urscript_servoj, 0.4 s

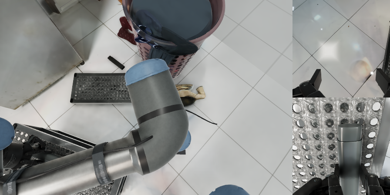R joints -71 -103 -73 -106 99 35, 530 -152 390, -26 8 -96, -30 -95 0, 34. L joints -46 -53 -110 -84 71 39, 373 297 488, 48 1 -88, 0 -100 -1, 88. Camera 149 -203 999, 1 -30 -95, -100 -3 0
servoj([-1.2393, -1.8039, -1.2768, -1.8465, 1.7294, 0.6064]) # right
rq_move(155) # right
servoj([-0.8035, -0.9317, -1.9227, -1.4743, 1.2412, 0.6894]) # left
rq_move(0) # left

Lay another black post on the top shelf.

servoj([-1.2378, -1.8048, -1.2967, -1.8263, 1.7302, 0.6086]) # right
rq_move(197) # right
